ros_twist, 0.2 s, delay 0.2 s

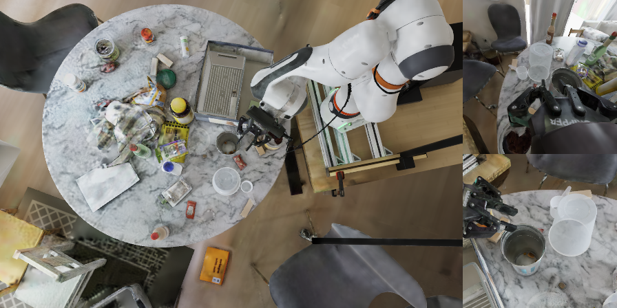R 408 84 137, 62 52 -59, 68 -73 8, 40. Camera 493 285 1356, -3 -14 -99, -98 19 0

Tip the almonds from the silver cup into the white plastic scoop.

twist: {linear: {x: 0.017, y: 0.014, z: -0.021}, angular: {x: 0.00, y: 0.00, z: 0.00}}
gripper: {position: 0.039}
